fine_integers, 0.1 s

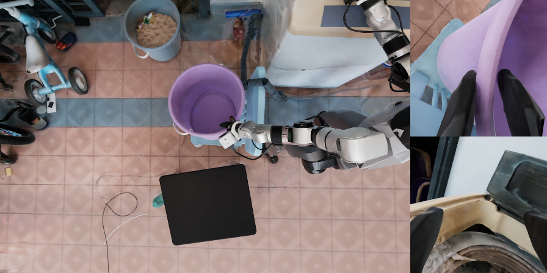R 473 -140 907, 98 13 16, 8 -95 31, 83. L 213 403 632, 34 44 -83, 87 19 46, 22. Camera 138 462 1704, 7 3 -100, -42 -91 -6
47276,-14007,90732,19022,4436,22791,8320,21266,40283,63167,17675,24085,9069,2160

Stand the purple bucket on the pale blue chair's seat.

47278,-14015,90740,19019,4434,22789,8320,19546,39783,60752,17966,24336,8664,0
